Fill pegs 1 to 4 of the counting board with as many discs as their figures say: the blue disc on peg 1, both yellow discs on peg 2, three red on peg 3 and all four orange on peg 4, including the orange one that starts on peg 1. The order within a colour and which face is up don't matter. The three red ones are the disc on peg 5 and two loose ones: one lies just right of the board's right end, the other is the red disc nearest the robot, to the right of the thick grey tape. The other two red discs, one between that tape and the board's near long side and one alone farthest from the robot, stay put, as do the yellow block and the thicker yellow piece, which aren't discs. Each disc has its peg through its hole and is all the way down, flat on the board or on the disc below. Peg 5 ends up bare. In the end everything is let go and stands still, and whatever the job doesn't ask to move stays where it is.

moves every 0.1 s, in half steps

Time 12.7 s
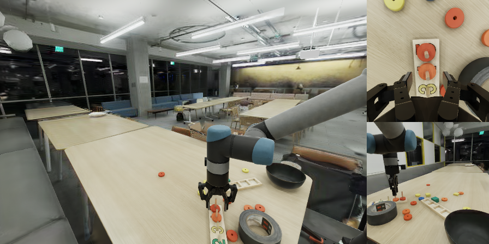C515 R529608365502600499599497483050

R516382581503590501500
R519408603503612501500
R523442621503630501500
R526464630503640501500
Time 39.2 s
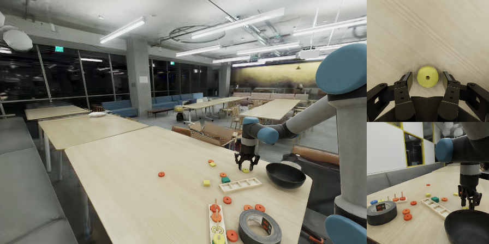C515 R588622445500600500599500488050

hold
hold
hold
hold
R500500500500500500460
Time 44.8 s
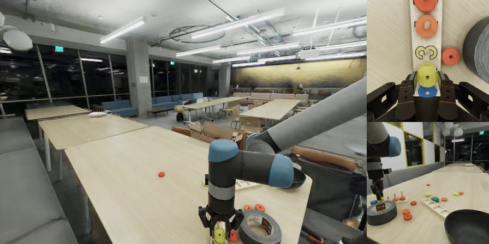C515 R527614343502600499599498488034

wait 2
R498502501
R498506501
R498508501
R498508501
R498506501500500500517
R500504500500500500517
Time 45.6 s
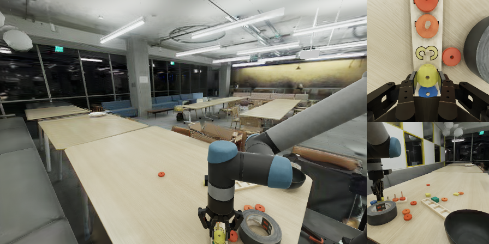C515 R526615343502600499599498488034

R500504500500500500517
R500502500500500500517
R500502500500500500517
hold
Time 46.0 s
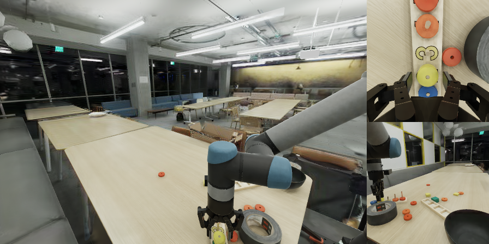C515 R526616343502600499599497488050

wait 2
R501484502
R501466504
R504438526
R506410551
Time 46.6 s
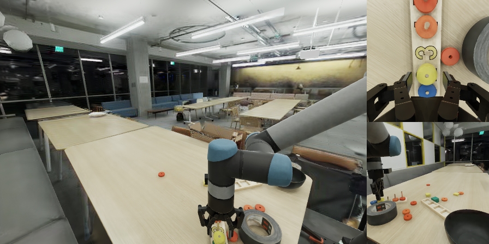C515 R527613343503600499599497489050

R510418600501500504500
R513432643
R516456663
R518474669502500506500
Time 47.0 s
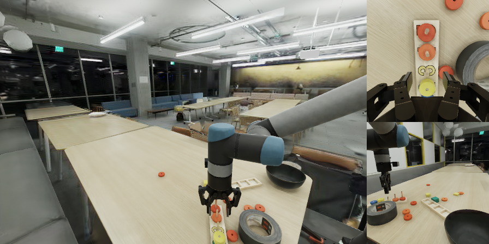C515 R528605357502600499599498489050

R514496639
R512512608
R506520570
R504524543
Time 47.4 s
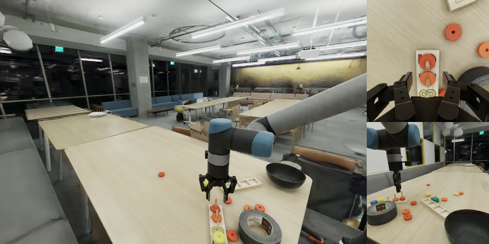C515 R530606371500600500599500489050

R503518522
R502512512
R503508508
R502504506
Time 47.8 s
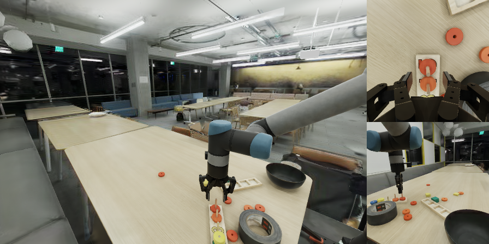C515 R530608373500600500599500489050

R501502504
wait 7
R500506500
R500510500
R500526500
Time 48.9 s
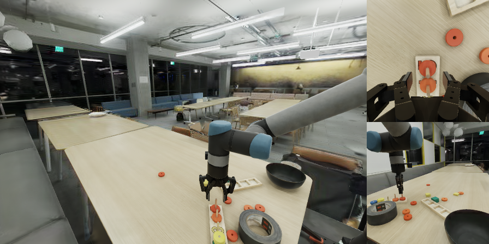C515 R530608373500600500599500489050

R501540502
R501552502
R501560502
R501554502
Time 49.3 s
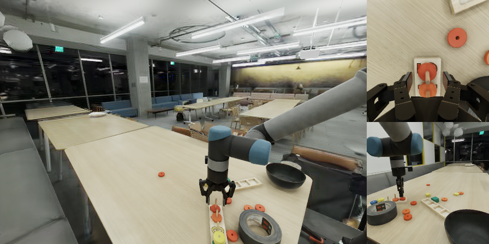C515 R530614373500600500599500489050

R500546500
R500530500
R500518500
R500510500
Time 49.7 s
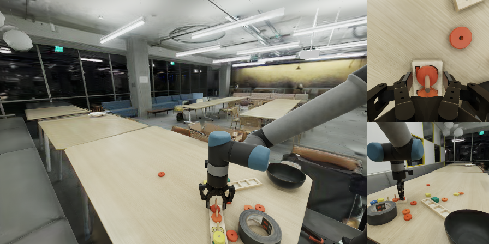C515 R530618373500600500599500489050

R500504500
hold
hold
hold
hold
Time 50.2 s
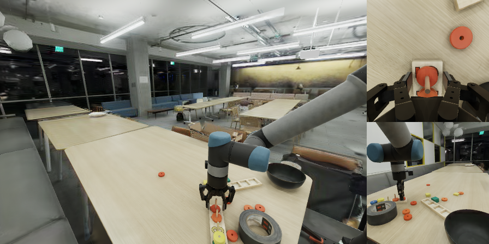C515 R530619373500600500599500489050

R500500500500500500460
R500500500500500500460
R500500500500500500460
hold
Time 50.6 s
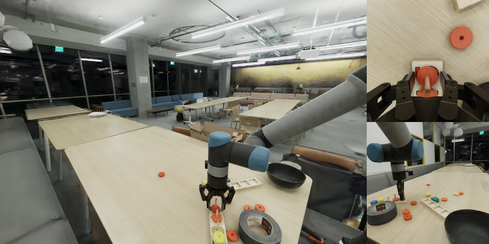C515 R530619373500600500599500489038

R500500500500500500460
R500500500500500500466
R496484501500500500466
R495470504500500500466
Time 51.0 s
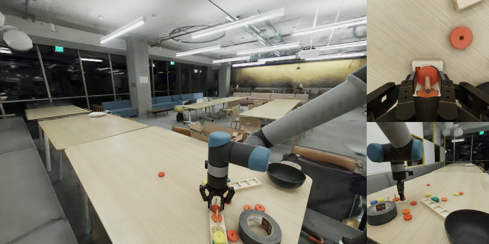C515 R530619373500600500599500489034

R495448504
R495426504
R495412504
R497402503
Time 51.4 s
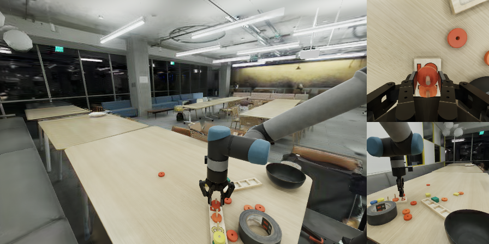C515 R530612374501600499599499489034

R496400495
R496398487
R493418452
R492438418
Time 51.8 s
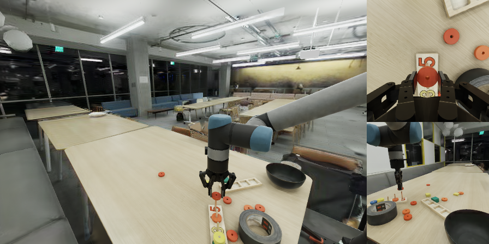C515 R530602372501600499599499488034

R488474392
R486504376
R488536392
R489560415
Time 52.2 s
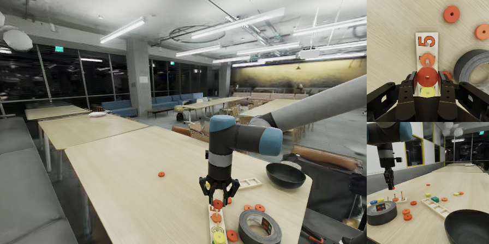C515 R528601359500600500599500488034

R493562446
R496558468
R498540482
R499524490
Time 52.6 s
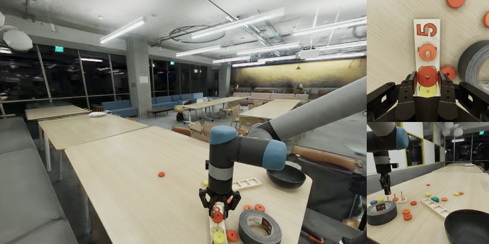C515 R528608354500600500599500488034

R500514494
R501506496
R499502496
R499502496
